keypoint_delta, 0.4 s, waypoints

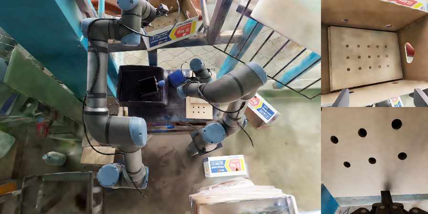R 291 1410 715, 27 91 31, -94 18 28, 0. L -12 893 727, 36 84 41, 84 -48 25, 87. Camera 2031, 0 95 30, 100 0 0

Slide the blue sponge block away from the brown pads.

R484469492536494490461508513 L500500500504497501496502499
